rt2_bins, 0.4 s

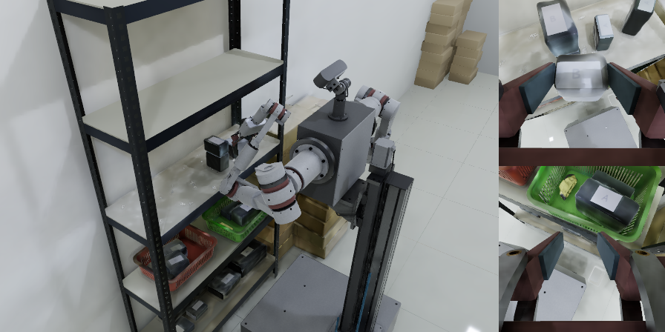R 345 -189 -211, 48 23 -84, 43 -90 0, 42. L 417 7 186, 57 -21 -79, -37 -93 -2, 58. Camera -543 1270 1145, 48 -67 -56, -81 -59 0

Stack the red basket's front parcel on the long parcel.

0 128 128 128 128 128 128 116 183 131 159 107 93 187 199
